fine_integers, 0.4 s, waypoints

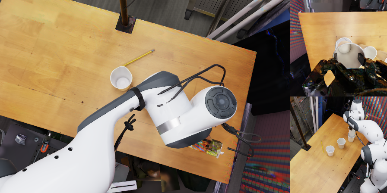R 469 -369 224, 0 1 -100, -8 100 1, 58. Camera 321 -256 1063, 19 6 -98, 39 -92 2
46863,-36871,22374,1270,-31369,-83,5829

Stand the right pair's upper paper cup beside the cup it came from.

46913,-36749,22175,1300,-31365,-85,5891
